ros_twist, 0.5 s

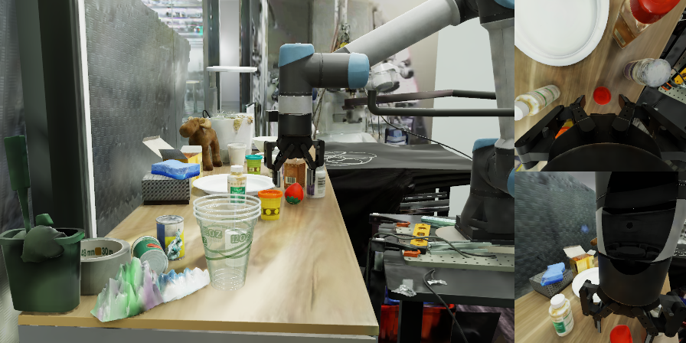R 516 186 54, 0 0 -100, -94 -34 0, 70. Camera 521 1357 307, 7 -98 -19, -100 -7 0

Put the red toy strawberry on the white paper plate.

twist: {linear: {x: 0.000, y: 0.000, z: -0.035}, angular: {x: 0.00, y: 0.01, z: 0.00}}
gripper: {position: 0.030}
